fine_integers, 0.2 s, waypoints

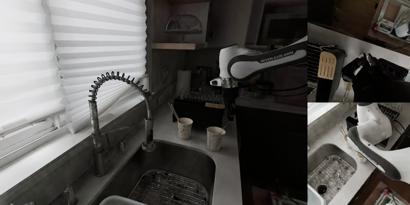R 307 -306 186, -16 -8 -98, -34 94 -2, 11. Camera 329 533 540, 41 -85 -35, -90 -43 1
30714,-30637,18597,5084,-29276,816,1123

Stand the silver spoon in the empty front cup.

32177,-30125,14641,5606,-29239,689,0
